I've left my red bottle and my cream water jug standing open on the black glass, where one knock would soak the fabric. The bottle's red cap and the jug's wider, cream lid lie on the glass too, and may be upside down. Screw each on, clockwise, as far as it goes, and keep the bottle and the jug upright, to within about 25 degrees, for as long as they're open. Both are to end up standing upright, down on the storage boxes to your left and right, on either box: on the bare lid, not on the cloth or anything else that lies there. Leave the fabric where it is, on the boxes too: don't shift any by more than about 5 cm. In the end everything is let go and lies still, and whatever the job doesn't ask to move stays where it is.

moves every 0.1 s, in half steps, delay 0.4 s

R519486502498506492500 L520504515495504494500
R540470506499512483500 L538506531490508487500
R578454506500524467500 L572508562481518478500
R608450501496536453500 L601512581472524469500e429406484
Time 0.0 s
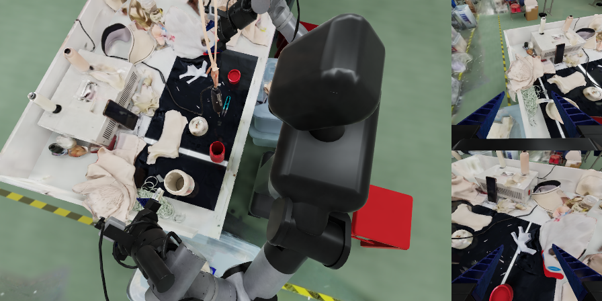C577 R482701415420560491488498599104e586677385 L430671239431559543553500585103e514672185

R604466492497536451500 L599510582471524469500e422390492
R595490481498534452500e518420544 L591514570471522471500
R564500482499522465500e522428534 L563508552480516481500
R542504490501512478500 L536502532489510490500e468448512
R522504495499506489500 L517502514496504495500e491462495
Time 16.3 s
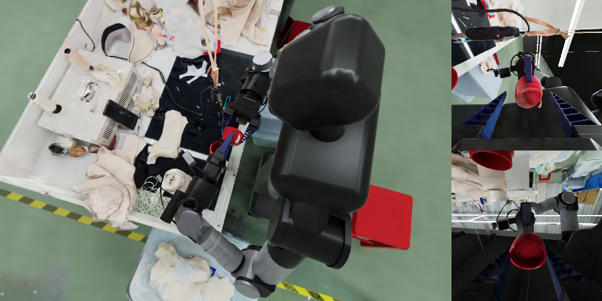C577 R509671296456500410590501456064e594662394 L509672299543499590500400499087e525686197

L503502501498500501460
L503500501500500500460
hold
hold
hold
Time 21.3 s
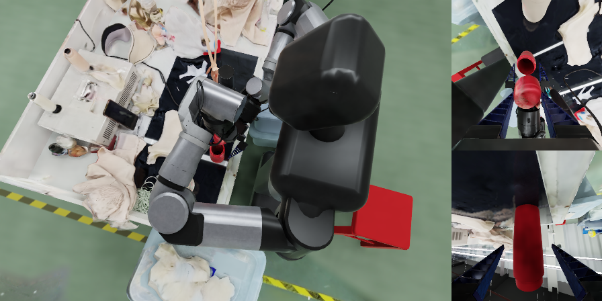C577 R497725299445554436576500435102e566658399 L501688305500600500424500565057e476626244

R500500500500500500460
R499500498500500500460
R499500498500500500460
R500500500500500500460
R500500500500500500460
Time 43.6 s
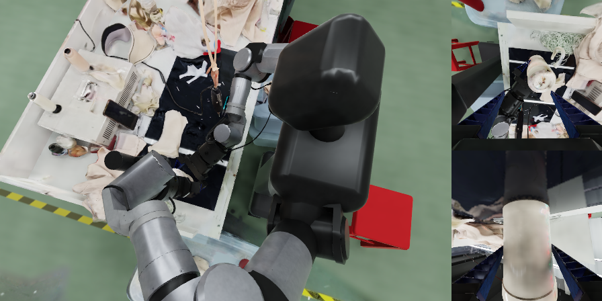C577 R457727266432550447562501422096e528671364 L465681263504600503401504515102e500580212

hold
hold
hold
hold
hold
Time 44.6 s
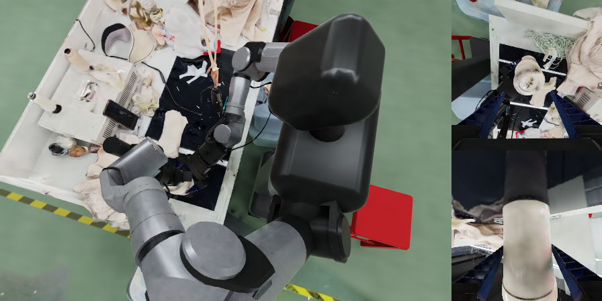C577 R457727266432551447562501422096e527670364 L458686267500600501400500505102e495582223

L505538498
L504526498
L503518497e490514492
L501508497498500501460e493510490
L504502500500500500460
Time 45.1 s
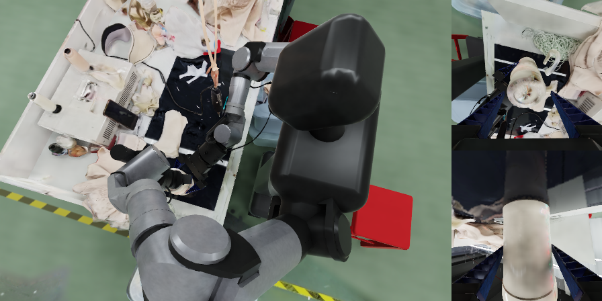C577 R457727266432551447562501422096e527670364 L457696266500600501400500505102e491585224

L503500503500502500460
L501500502500502500460
L501500502500500500460
L501500502500500500460
hold
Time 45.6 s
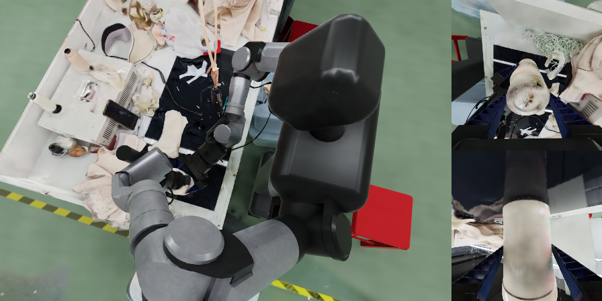C577 R457727266432551447562501421096e527670364 L457699265500600500400500505085e490587224

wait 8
L500508500500512500490
L500510500500524500490
L500506500502532499490
L500502500502540499490
L499500498500542500490
L501498497500542500490
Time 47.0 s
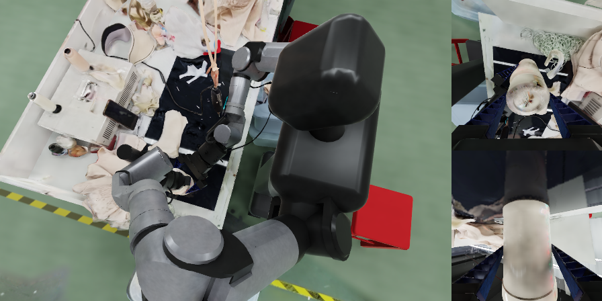C577 R457727266432551447562501421096e527670364 L457699266499600499401499511085e489587223

L501500497499542498490
L500504500499540498490
L500508500500540500490
L501508497500542500490e490520487
L501506497500542500490e490520487
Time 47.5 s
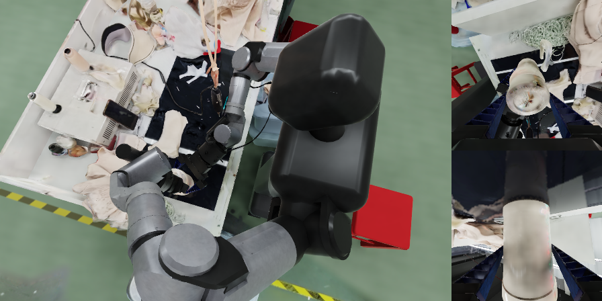C577 R457727266432550447562501422096e527670364 L457699266499600500413499549085e488590221

L501508497499540498490
L503508497499540498490
L503508497499542498490
L502506495499542498490
L502506495499540498490
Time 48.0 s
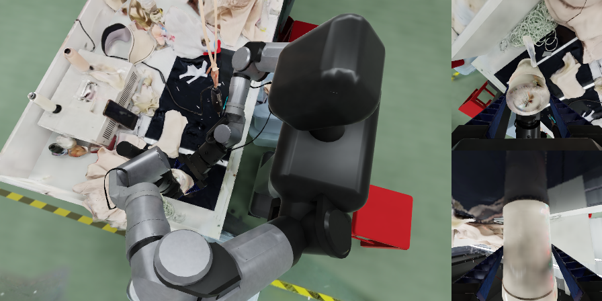C577 R457727266432551447562501422096e527670364 L457699266499600500439499580085e486594219

L504504494499540498490
L504504494499540498490
L504502494499540498490
L503504492497542499490
L501508493497542499490
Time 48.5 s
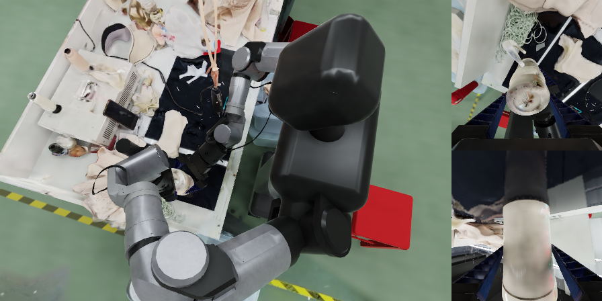C577 R457727266432551447562501422096e527670364 L457700266499600501476499597085e485596219

L502508495497542499490
L503510492497540499490
L503506492499540498490
L503502492499542498490
L502502490497542499490
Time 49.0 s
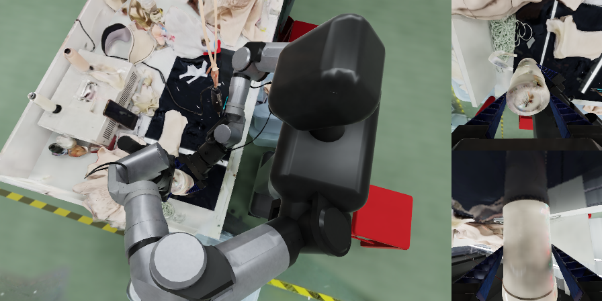C577 R457727266432551447562501422096e527670364 L457700266499600501517499598085e484598218

L502504490497542499490
L502508490497542499490
L502510490497542499490
L502510490497542499490
L501506488497542499490
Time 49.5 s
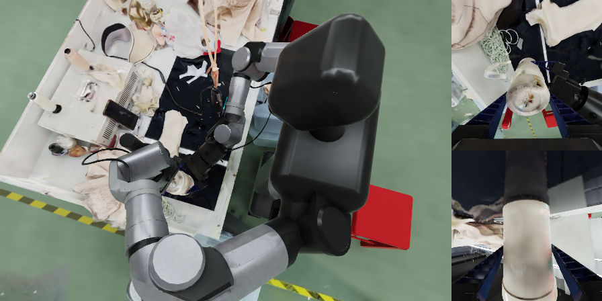C577 R457727266432550447562501422096e527670364 L457700267499600501555499583085e483599218

L500500500500500500490
L500500500500500500490
L499500498500512500490
hold
hold
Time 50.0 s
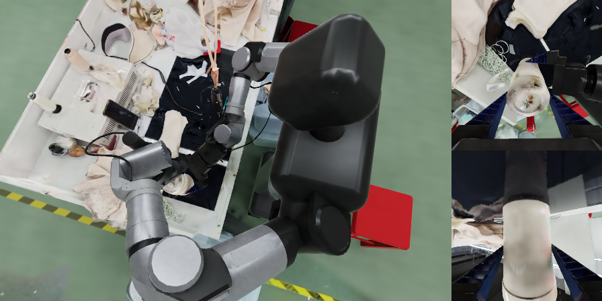C577 R457726266432550447562501422096e527670364 L456700267499600502580500560084e483600218

L501500497500506500490
L501504497500512500490
L500500500500500500490
L500500500500500500490
hold
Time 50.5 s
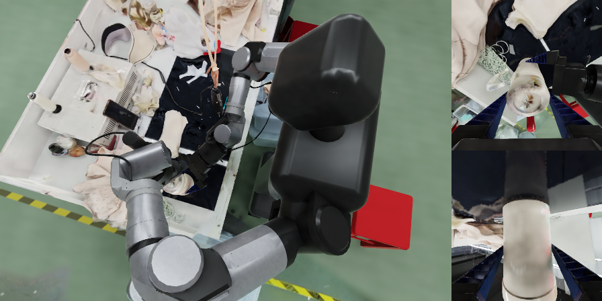C577 R457726266432550447562501422096e527670364 L456700267499600502582500558084e483600218

hold
R502500499500500500514
R502500499500500500507
R500500500500500500506
R500506504
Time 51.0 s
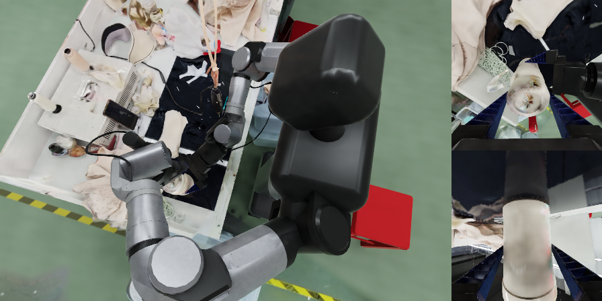C577 R457726266432550447562501422096e527670364 L456700267499600502583499555084e483600217

R500506504
R501506502
R511496510
R524486518
R544472533 L500492500
R559460543 L500482500
R567462555499496498500 L500466500497500499490
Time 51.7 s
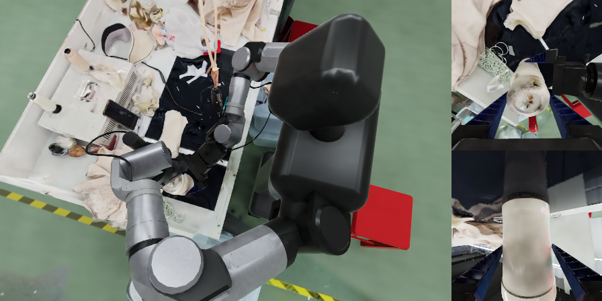C577 R457726266432550447562501422102e527669365 L456700267499600502583499555084e483600217

R568464563499492498500 L495454502
R562476573500488500500 L492462506
R557484573500486500500 L493474503
R540494554501490497500 L496486502
R523496531499494498500 L495490502
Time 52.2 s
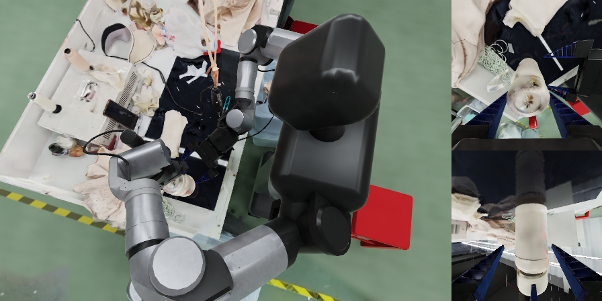C577 R469717278433550446563501422102e533663379 L457696266501600500584499555084e483599217

R512498512e522498514 L495492504
R504500505 L495492504
L495492502
L495492502
L496496502
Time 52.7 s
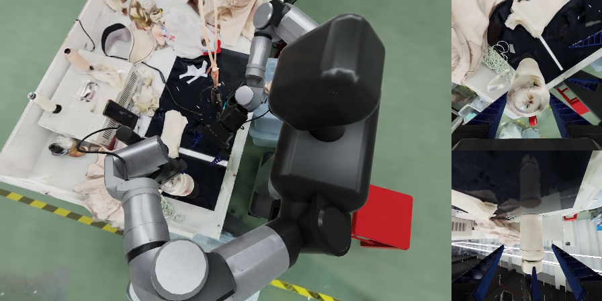C577 R479714292438551440570501428102e544654393 L457693267501600500584499555084e484598217

hold
hold
hold
L515498500497490499490
L530496497497482499490
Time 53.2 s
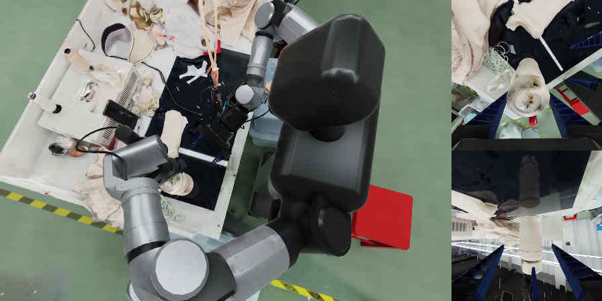C577 R480714292438550440570501428102e546655394 L456692267500600501584500555084e485597217

L568496491499466498490
L597496486500448500490
L618498475497440497490
L623498461495436494490
L615502434494436492490
L602504416494438492490
L558504386497452493490
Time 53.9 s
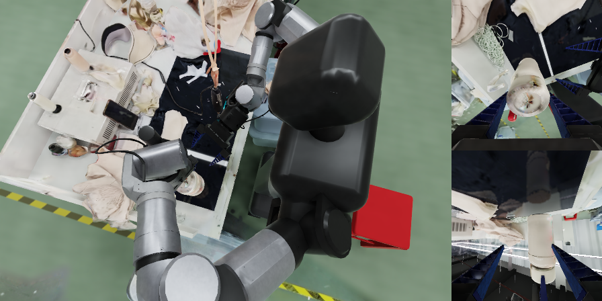C577 R480714292438550440570501428102e546655394 L471690265500600500559500581084e489593211

L519502368501468493490
L503504362502472495490
L506504368505476496490
L517506369505480498490
L526506369504482498490
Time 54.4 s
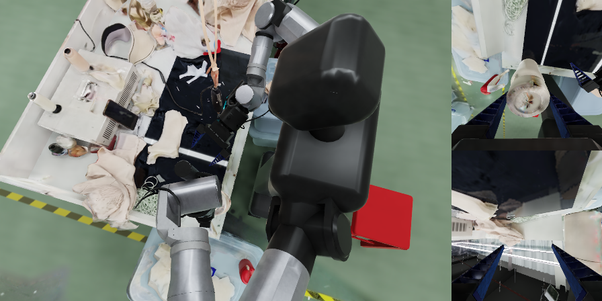C577 R480714292438550440570501428102e546655394 L493690243506600499508501600084e504595189

L528530377503486501490
L525556385500488504490
L522586404498490505490
L517608417495492504490
L519612441497496503490e549512506
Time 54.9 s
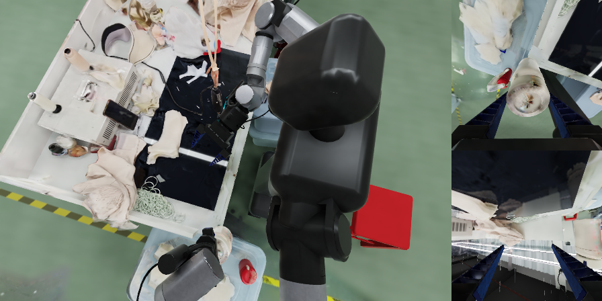C577 R480714292438550440570501428102e546655394 L495692207507600503490498599084e534623163

L526608455496498502490e536512506
L529592476
L526578490
L515552500
L511530499
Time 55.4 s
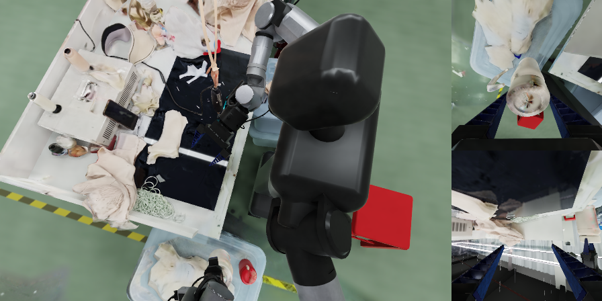C577 R480714292438550440570501428102e546655394 L498716185499600501484499599084e555635163

L504514500
L504504500
hold
hold
hold
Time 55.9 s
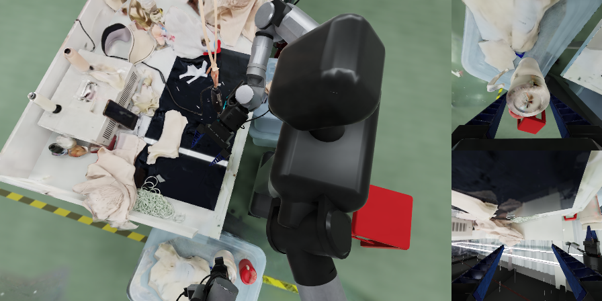C577 R480714292438550440570501428102e546655394 L502730182500600500483500599084e557639164

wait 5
L500504500
L500506500
L501508502
L498508501
L500508500
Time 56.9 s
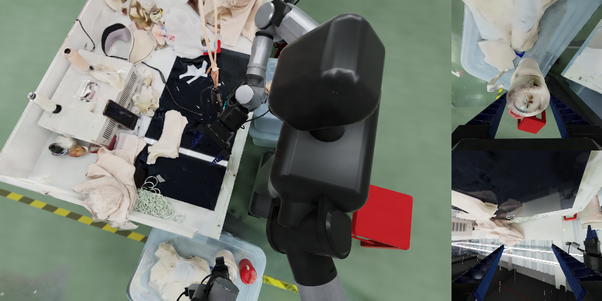C577 R480714292438550440570501428102e546655394 L502731182500600500484500599084e558639164

L500508500
L500508500
L499508498
L501510497
L500500500
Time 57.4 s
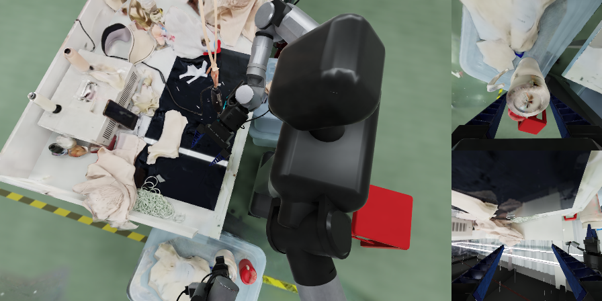C577 R480714292438550440570501428102e546655394 L502733182500600500485500599084e557640164

L500500500
L502500499
hold
hold
L503502501500500500515
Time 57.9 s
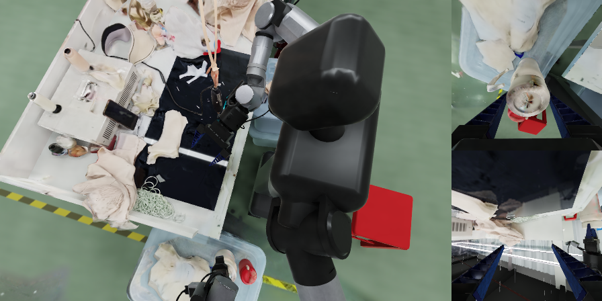C577 R480714292438550440570501428102e546655394 L502733182500600500485500599084e557640164

L503502501500500500515
L503502501500500500512
hold
hold
hold
hold
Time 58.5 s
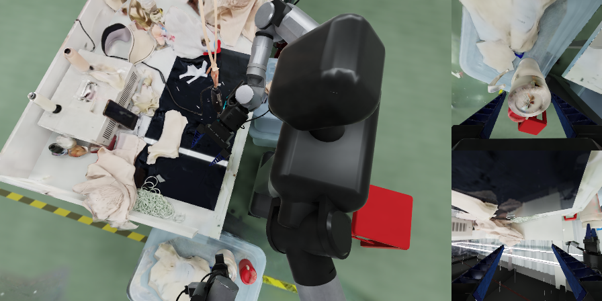C577 R480714292438550440570501428102e546655394 L502733182499600500485500599097e557640164

L500484500
L500466500
L496430495
L495404494
L486396478
L482396466
L483424468498500501505
L486452478498500501505
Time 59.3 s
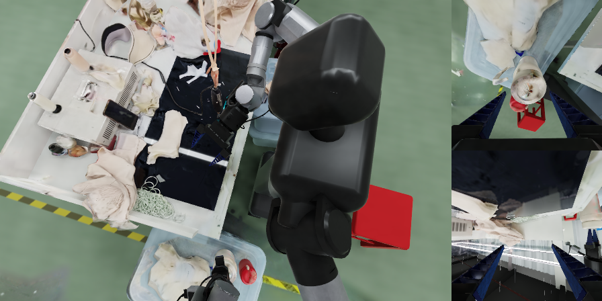C577 R480714292438550440570501428102e546655394 L502723182500600501484499599097e559637164

L493478490
L498494496
hold
hold
hold
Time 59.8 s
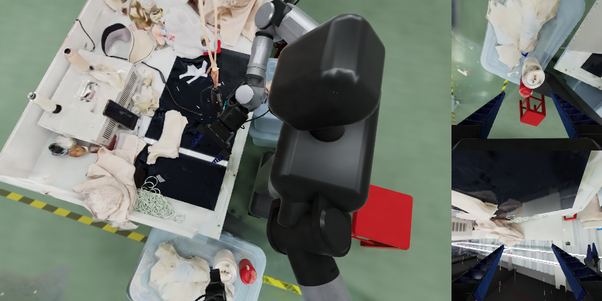C577 R480714292438550440570501428102e546655394 L499703177500600500485500599102e559631163

hold
hold
hold
hold
hold
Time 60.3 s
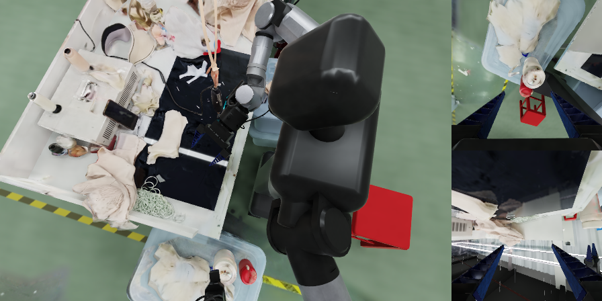C577 R480714292438550440570501428102e546655394 L499703177500600500485500599102e559631163

hold
hold
hold
hold
hold
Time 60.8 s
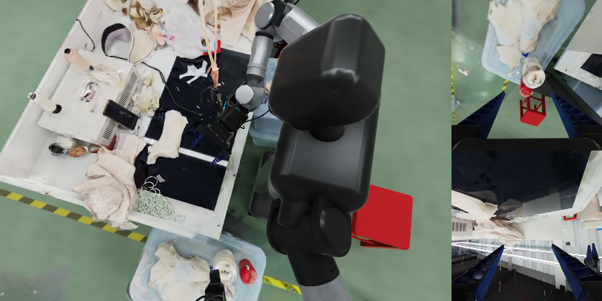C577 R480714292438550440570501428102e546655394 L499703177500600500485500599102e559631163

done
